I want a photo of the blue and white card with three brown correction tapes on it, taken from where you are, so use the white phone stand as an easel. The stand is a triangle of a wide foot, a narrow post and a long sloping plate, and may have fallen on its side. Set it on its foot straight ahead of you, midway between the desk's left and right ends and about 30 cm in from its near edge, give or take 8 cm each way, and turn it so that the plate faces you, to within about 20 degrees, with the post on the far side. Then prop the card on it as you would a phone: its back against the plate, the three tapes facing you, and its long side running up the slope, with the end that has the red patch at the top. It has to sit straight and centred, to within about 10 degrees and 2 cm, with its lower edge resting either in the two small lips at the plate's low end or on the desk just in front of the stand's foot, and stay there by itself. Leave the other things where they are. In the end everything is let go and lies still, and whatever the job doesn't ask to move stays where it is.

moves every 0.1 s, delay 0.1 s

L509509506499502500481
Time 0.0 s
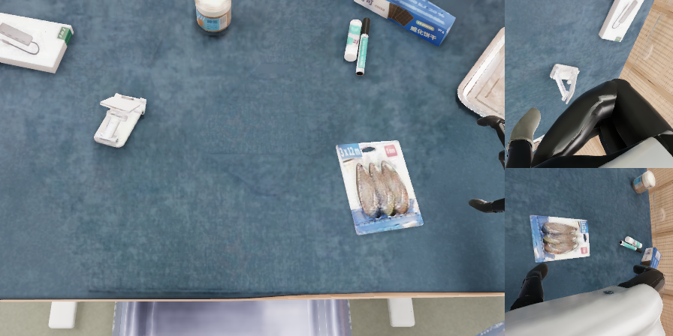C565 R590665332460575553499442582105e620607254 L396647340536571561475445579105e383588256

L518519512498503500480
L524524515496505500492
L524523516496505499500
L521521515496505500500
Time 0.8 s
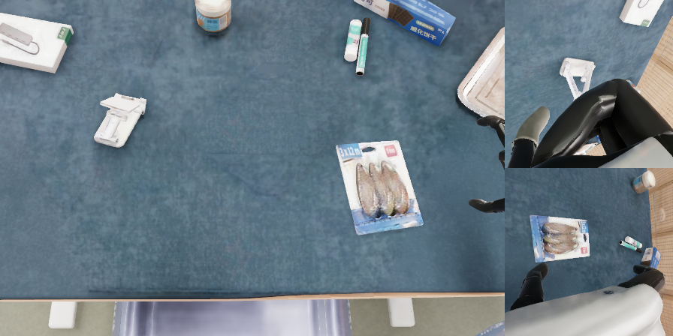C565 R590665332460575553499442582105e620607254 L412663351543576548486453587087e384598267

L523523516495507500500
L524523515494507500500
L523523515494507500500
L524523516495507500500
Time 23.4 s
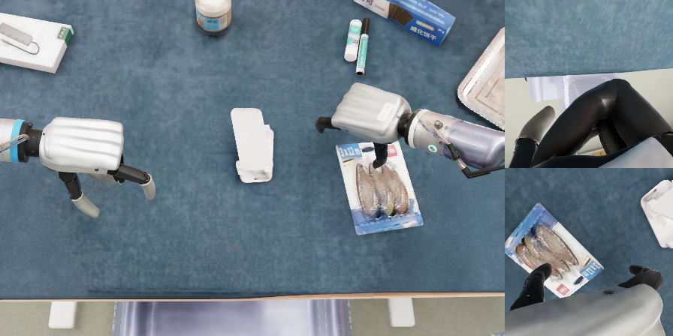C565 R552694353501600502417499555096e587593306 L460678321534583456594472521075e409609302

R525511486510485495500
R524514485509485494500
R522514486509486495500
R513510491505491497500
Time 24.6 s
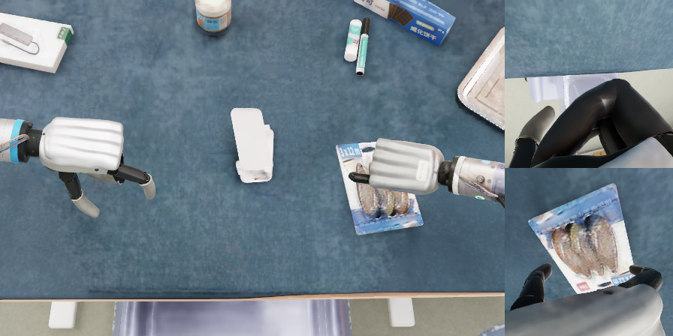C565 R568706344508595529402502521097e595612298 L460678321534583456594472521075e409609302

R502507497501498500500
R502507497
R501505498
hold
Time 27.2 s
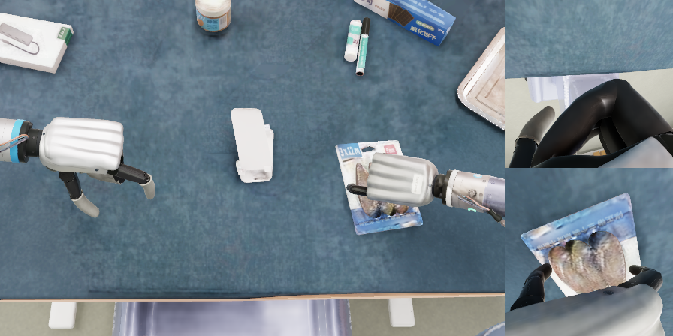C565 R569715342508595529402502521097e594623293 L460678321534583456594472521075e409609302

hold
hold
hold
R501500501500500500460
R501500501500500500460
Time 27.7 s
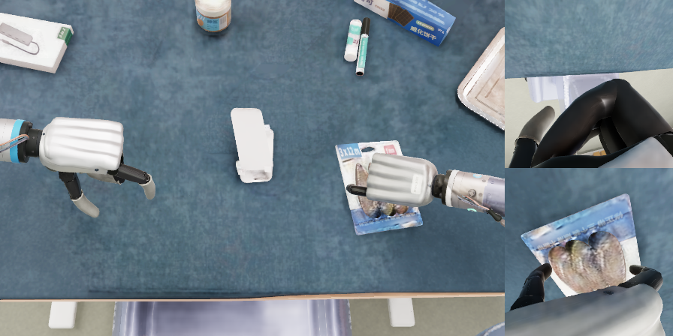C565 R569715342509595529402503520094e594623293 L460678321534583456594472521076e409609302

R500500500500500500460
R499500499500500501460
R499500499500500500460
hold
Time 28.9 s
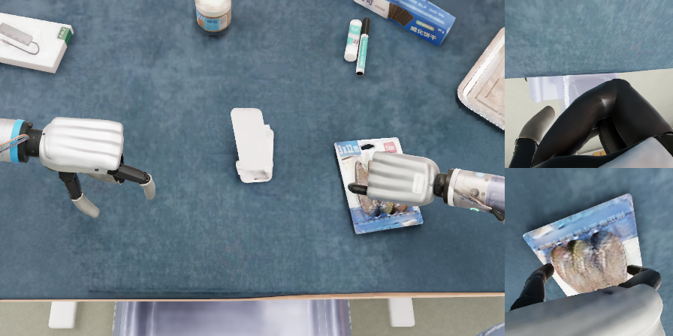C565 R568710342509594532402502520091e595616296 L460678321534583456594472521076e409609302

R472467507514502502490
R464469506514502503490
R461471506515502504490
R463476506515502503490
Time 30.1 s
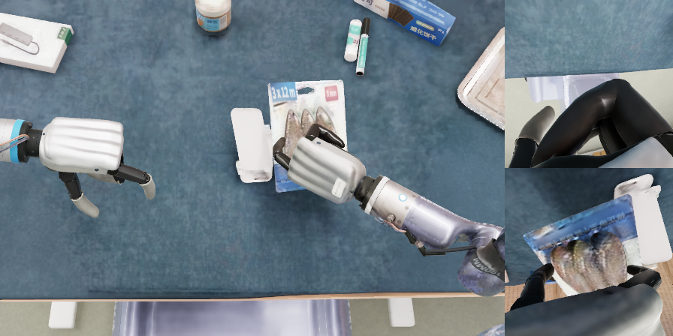C565 R532686349506562578403485519091e593612299 L460678321534583456594472521076e409609302

R472494506510501503490
R472494509513501502490
R476496506509501503490
R482498506508501502490
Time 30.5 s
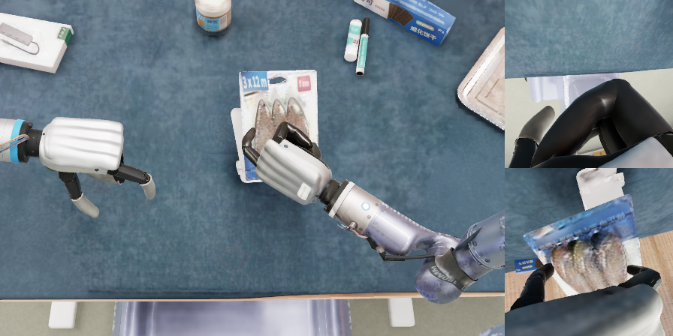C565 R520684351504549587404479516091e588621299 L460678321534583456594472521076e409609302

R484500508508501501490
R485501506507501501490
R488500505506501501490
R493499503504500501490
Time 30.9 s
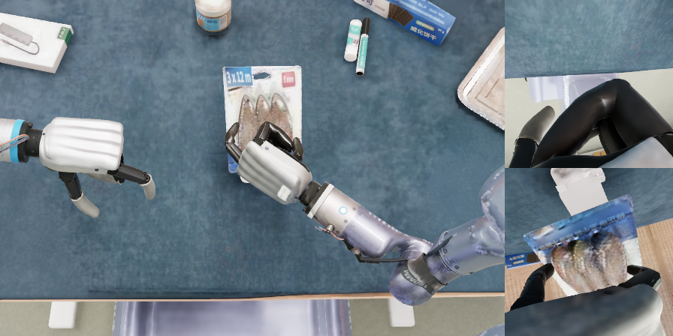C565 R514684353505540591404476515091e583628297 L460678321534583456594472521076e409609302

R496501504
R497503505502501501490
R496504505
R496504504502500500490
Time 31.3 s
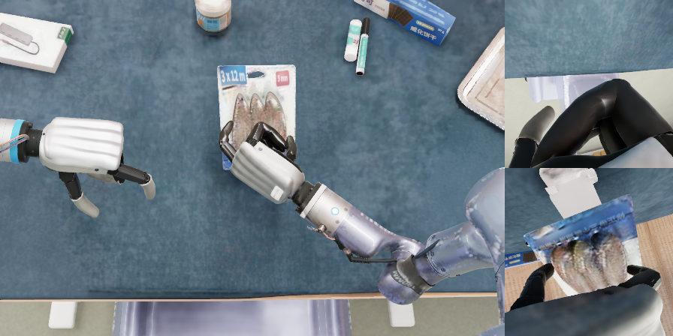C565 R512686355504537593404475514091e580632296 L460678321534583456594472521076e409609302

R497503504
R498502503502501500490
R498501502
hold
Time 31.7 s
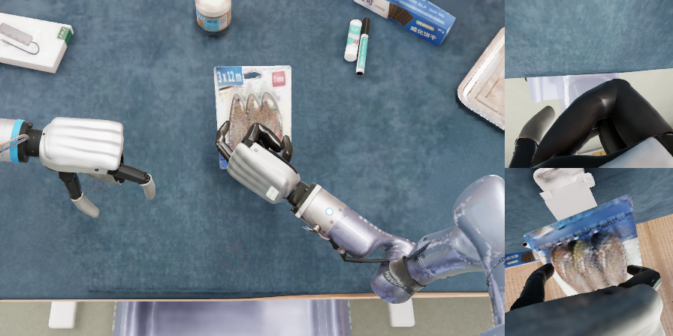C565 R511687356505536593404475514091e578634296 L460678321534583456594472521076e409609302

R501498502
R501498501
R501498501
R501499501
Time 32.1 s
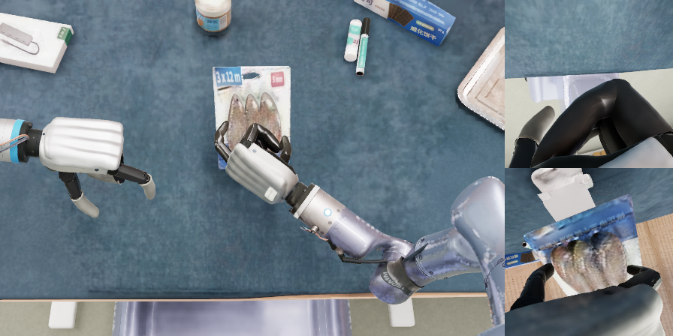C565 R511687356505535593404475514091e577635295 L460678321534583456594472521076e409609302

R501499501
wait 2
R501506504
R501512506
R499512503500499500490
R497510501
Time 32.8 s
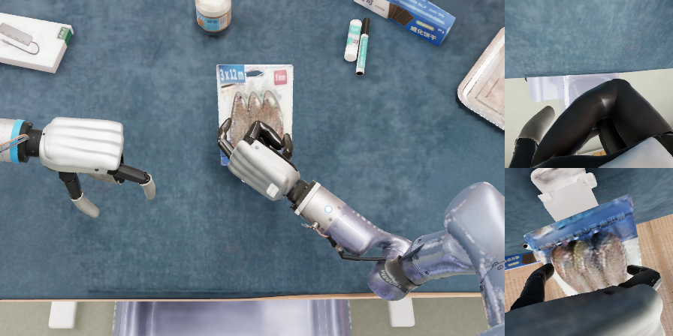C565 R512690358505535593404475515091e576637294 L460678321534583456594472521076e409609302

R498508502
R499508501
R499507501
R498508501
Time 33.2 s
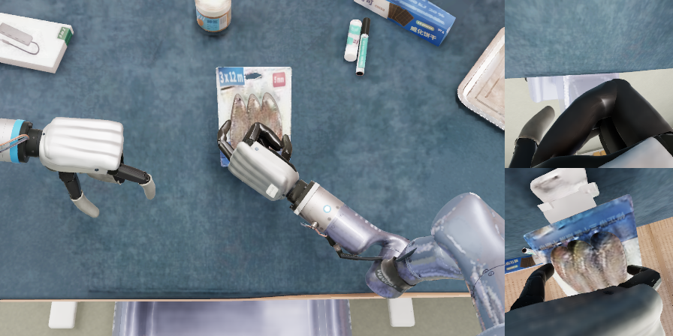C565 R512693359505535593404474514091e573640292 L460678321534583456594472521076e409609302

R498508501
R498506500
R498503499
R498502498
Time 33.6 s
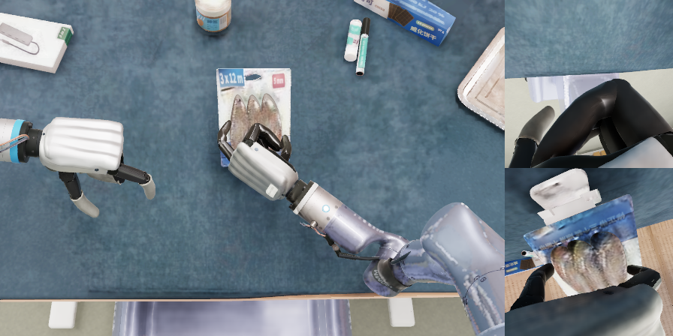C565 R512695360505535594404474514091e571642291 L460678321534583456594472521076e409609302

R498502498
R498501498
R498501498
hold
hold
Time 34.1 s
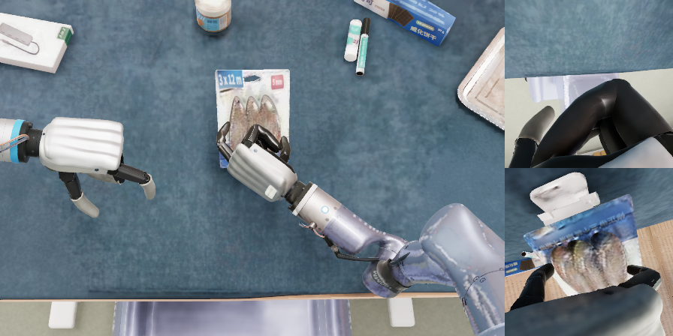C565 R511695360504535593404474514091e571642290 L460678321534583456594472521076e409609302

R500500500500499500515
R500500500500499500515
R500500500500500500514
hold
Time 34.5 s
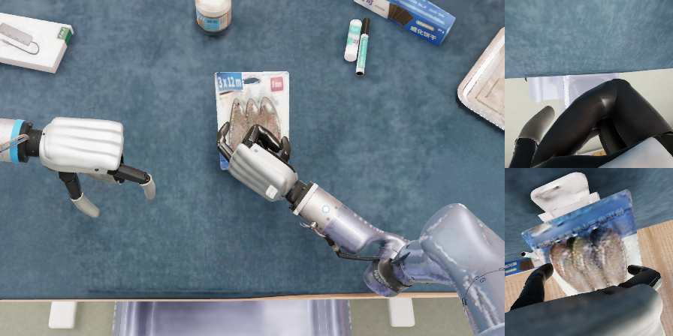C565 R511695360504535593404475514094e571642290 L460678321534583456594472521076e409609302

hold
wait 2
R503493492
R505486484
R517482484
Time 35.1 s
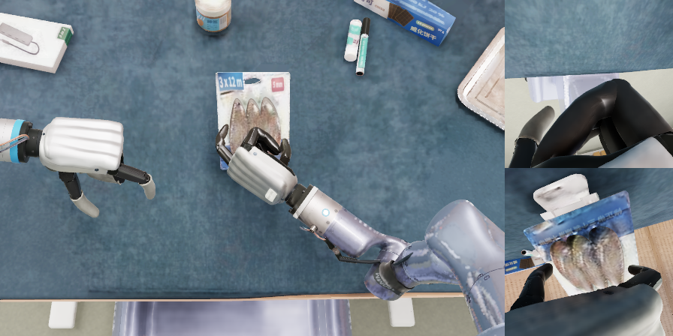C565 R511694357504535594404475513094e574640291 L460678321534583456594472521076e409609302

R528482487
R530484491
R530486494
R533486496
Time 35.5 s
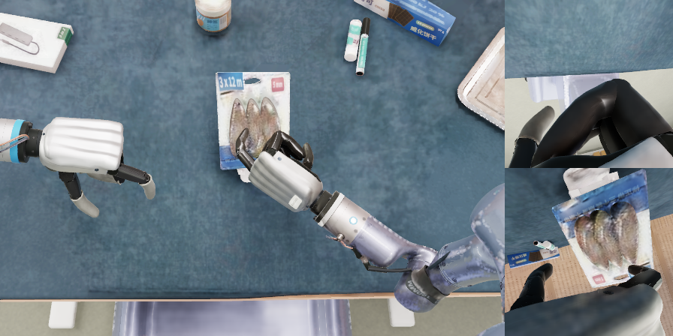C565 R521687352504536593404474514094e584633293 L460678321534583456594472521076e409609302

R537486497
R524491498
R521491500
R521490499
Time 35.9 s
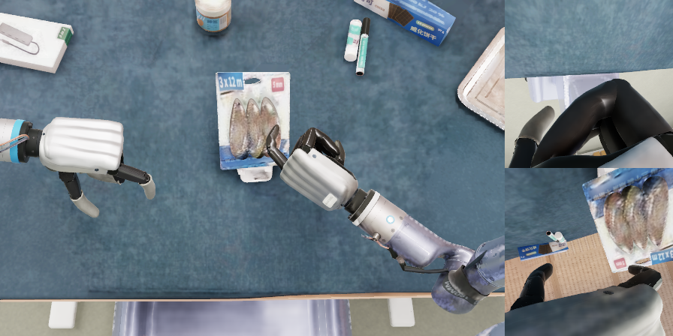C565 R532682351504536593404474514094e591627293 L460678321534583456594472521076e409609302

R524489501
R518491500
R520486500
R523482500
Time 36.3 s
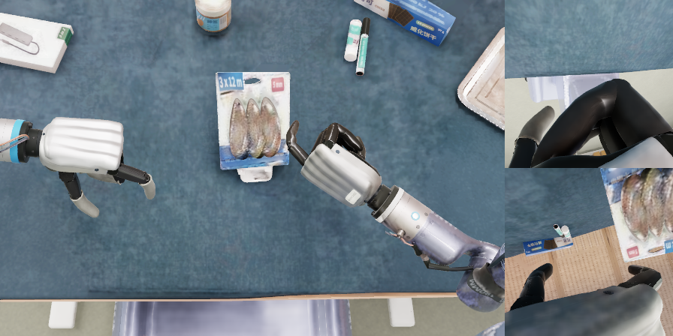C565 R539678351504536593404474514094e595623292 L460678321534583456594472521076e409609302

R516487500
R507495500
R501500499
hold
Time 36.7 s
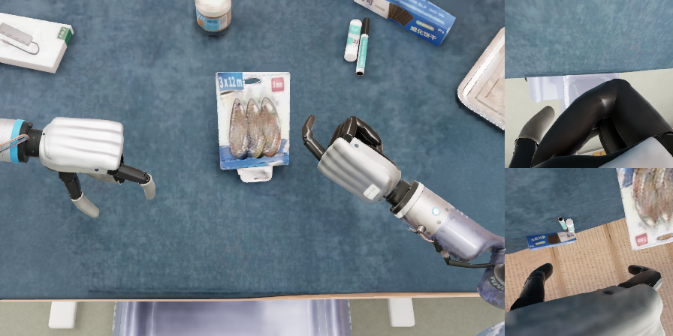C565 R544674351504536593404474514094e598619292 L460678321534583456594472521076e409609302

hold
hold
hold
hold
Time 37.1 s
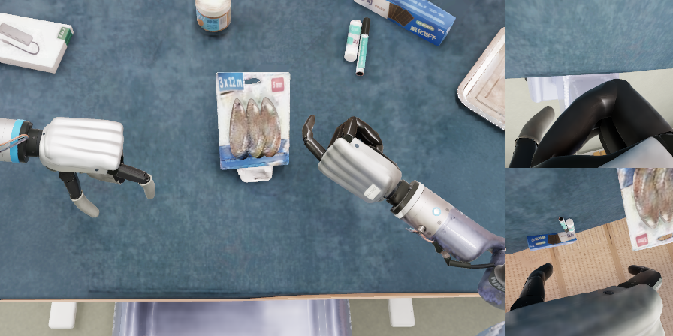C565 R544675351504536593404474514094e598619292 L460678321534583456594472521076e409609302

hold
hold
hold
hold
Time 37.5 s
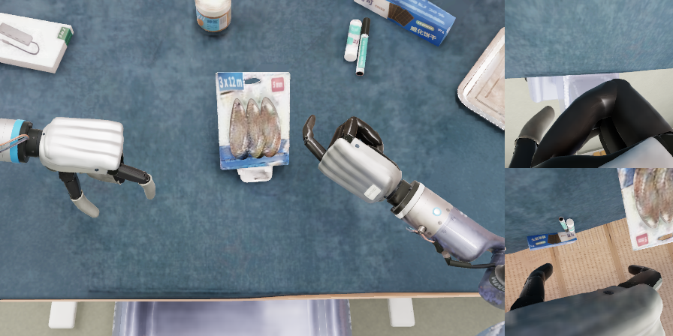C565 R544674351504536593404474514094e598619292 L460678321534583456594472521076e409609302

hold
hold
hold
hold
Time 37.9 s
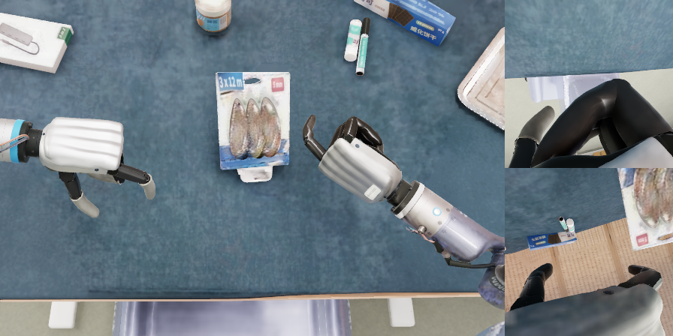C565 R544674351504536593404474514094e598619292 L460678321534583456594472521076e409609302

done
